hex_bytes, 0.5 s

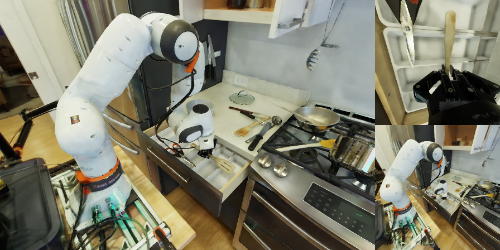R 97 717 727, 15 97 19, 70 -24 68, 20. Camera 627, -2 58 82, 100 3 0

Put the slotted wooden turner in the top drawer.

8008047ED7FA7FF7F2F57
